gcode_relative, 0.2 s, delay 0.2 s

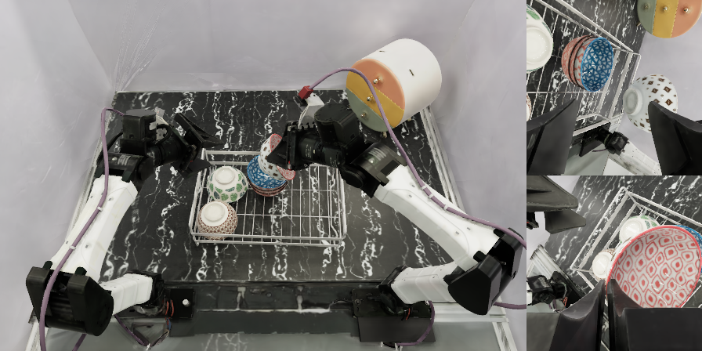R 261 -2 305, 53 73 -43, 52 -68 -51, 4. L 302 150 262, 63 -56 -54, 28 -48 83, 71. Camera -194 8 960, 52 2 -85, 0 -100 -2

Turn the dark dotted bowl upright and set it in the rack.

T1 G91 G1 X-10.5 Y-5.3 Z-16.7 A-8.4 B-0.1 C0.0 S0.0
T2 G91 G1 X-8.1 Y8.2 Z-6.8 A7.6 B2.5 C2.5 S71.3
